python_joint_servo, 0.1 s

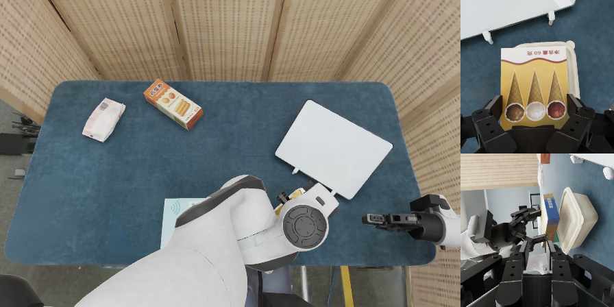R joints 58 -72 -114 -123 -1 94 -71, 327 -416 147, 8 99 -10, -7 -9 -99, 24. L joints -50 13 -3 -137 13 167 -63, 338 -217 116, 21 -22 -95, -74 -68 -1, 79. Camera 225 -23 839, 37 1 -93, 6 -100 1
right.servo_j([1.011, -1.262, -1.992, -2.146, -0.025, 1.638, -1.232])
right.gripper.move(0.024)
left.servo_j([-0.874, 0.233, -0.055, -2.386, 0.221, 2.923, -1.092])
left.gripper.move(0.079)

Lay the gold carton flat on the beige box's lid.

left.servo_j([-0.937, 0.290, -0.013, -2.338, 0.267, 2.928, -1.191])
